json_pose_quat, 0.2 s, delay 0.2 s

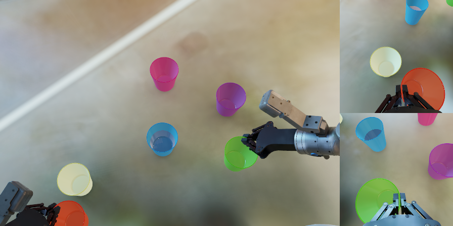R 345 -177 113, 36 61 -71, 79 -61 -13, 4. L 271 281 132, 42 -57 -71, -72 -68 12, 4. Camera 137 53 905, 37 -8 -93, -20 -98 0
{"right": {"position": [0.345, -0.177, 0.113], "rotation": [0.220, -0.839, -0.386, -0.314], "gripper": 0.004}, "left": {"position": [0.271, 0.281, 0.132], "rotation": [0.200, 0.859, -0.343, 0.325], "gripper": 0.004}}

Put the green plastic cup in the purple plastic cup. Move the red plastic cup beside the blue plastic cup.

{"right": {"position": [0.385, -0.184, 0.162], "rotation": [0.216, -0.839, -0.383, -0.320], "gripper": 0.000}, "left": {"position": [0.317, 0.250, 0.194], "rotation": [0.198, 0.856, -0.346, 0.329], "gripper": 0.000}}
